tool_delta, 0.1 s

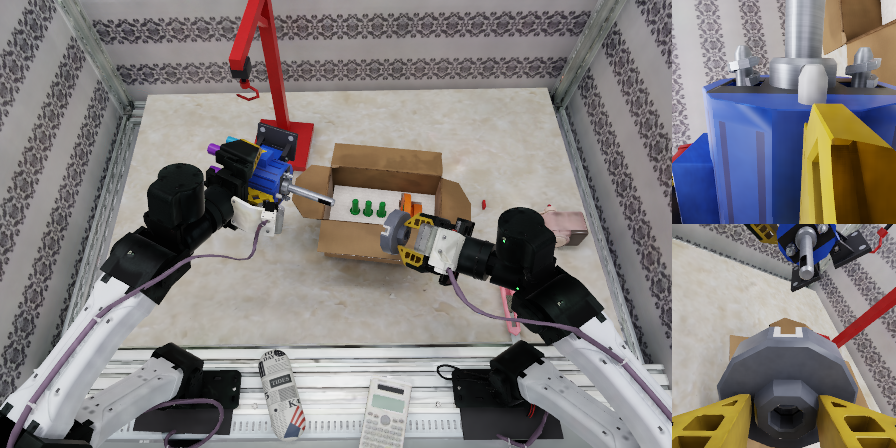R 103 668 352, -83 28 48, 28 -53 80, 32. L -148 638 453, 45 35 82, -17 94 -31, 86. Camera 956, -2 87 49, 100 2 0

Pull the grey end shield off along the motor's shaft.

R471497474499479527489 L502498500501501500460
